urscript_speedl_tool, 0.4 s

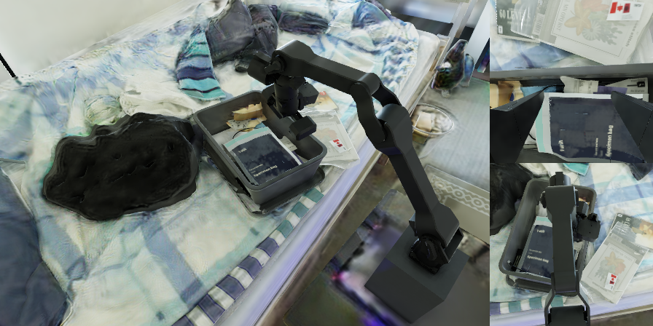R 102 608 655, 12 97 18, 46 11 -88, 86. Camera 760, -3 76 65, 100 4 0

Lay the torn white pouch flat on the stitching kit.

speedl(in_tool([-0.006, 0.007, 0.081, -0.18, 0.05, -0.03]), a=5)
rq_move(0)
